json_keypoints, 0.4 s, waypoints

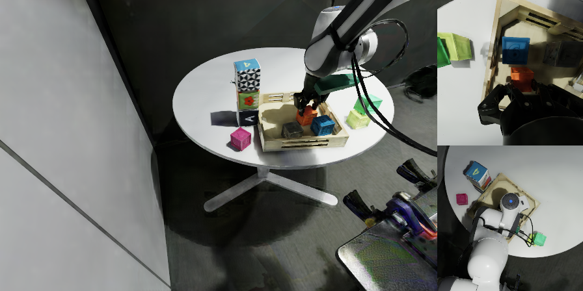R 614 -8 50, 0 0 -100, 16 99 0, 48. Camera 139 542 568, 66 -24 -71, -42 -90 -9
{"arm": {"points": [613.4, -8.4, 170.3, 608.3, -42.0, 50.2, 619.2, 25.6, 50.4]}}

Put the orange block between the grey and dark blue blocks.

{"arm": {"points": [606.8, -8.6, 210.3, 603.8, -22.4, 90.4, 608.3, 5.1, 90.3]}}
